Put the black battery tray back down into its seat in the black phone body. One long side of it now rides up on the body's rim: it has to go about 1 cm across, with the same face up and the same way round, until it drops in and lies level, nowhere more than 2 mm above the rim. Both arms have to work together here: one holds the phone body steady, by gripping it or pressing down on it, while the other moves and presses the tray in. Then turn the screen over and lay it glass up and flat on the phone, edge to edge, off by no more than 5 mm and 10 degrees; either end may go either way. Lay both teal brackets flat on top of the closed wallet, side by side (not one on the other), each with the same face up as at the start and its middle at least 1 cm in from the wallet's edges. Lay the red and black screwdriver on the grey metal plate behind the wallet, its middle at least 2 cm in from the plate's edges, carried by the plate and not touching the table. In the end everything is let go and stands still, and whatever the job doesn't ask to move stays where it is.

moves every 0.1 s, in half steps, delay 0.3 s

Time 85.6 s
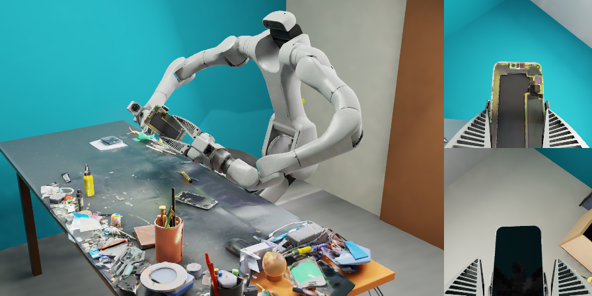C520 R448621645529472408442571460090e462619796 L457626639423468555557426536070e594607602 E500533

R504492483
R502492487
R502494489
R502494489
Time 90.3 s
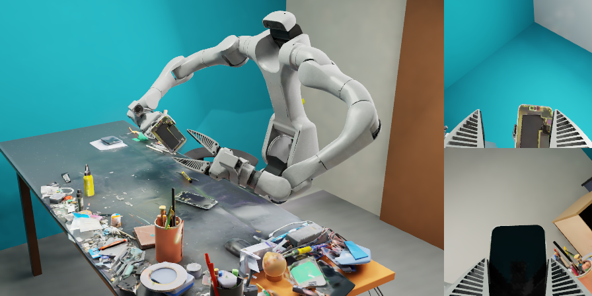C520 R454632646544490411430559459073e459617793 L469633619412468534546427550090e606603605 E500533

R510552524513484531500 L499506502
R512552522513482531500 L500504500
R513552521513482531500e492498487 Le509512508
R513550521513482531500e492498487 Le511514509
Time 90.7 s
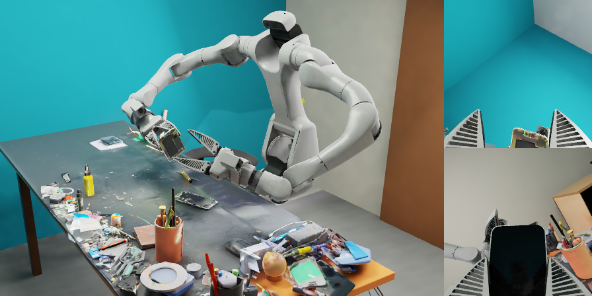C520 R457643651554509416424547456073e457614792 L469634619411468534545426550090e607605606 E500533

R519552522513482528500 L502514504
R518550519513482528500
R518548519514480529500
R518548519514480529500
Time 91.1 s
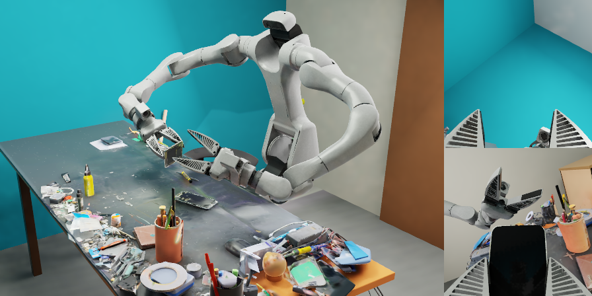C520 R460655656560530425420533450073e455613790 L470634619411468534545426550090e608606607 E500533

R518546517512480529500
R519548518512478529500 Le512516511
R519548518513478528500 Le512516511
R519548518513478528500 L503510502
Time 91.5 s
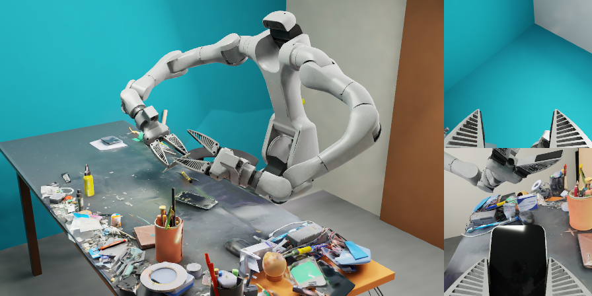C520 R463666661560550438422521441073e453610787 L469634619411468534545426550090e609607607 E500533

R519548518513478528500
R519548518513478528500 L499494497
R520550516513478528500 L499494497
R520550516513478528500 Le509514508
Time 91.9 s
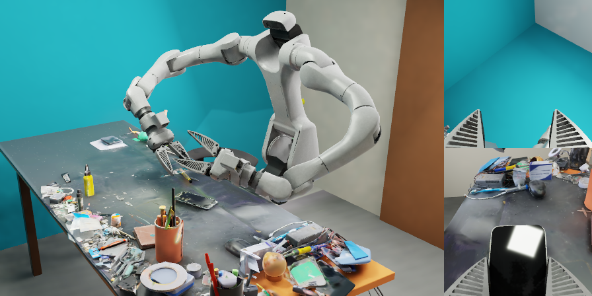C520 R466677665556567452428511431073e451609784 L470635619411469534545426550090e610608608 E500533

R520548513511478527500 Le511516509
R519542511509480523500 L502510501
R514530507509486516500
R512524503507490512500
